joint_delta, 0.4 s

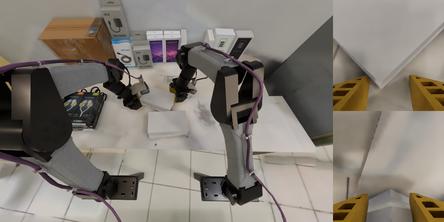R joints 18 142 121 -78 -23 86, 403 -30 29, -24 32 -91, -92 -37 11, 44. L joints -1 115 77 -49 23 63, 374 157 28, 5 -40 -92, -91 -39 12, 43. Camera 84 3 525, 43 2 -90, 1 -100 -2

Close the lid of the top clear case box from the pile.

R524503486534455508499 L480510497527562499501
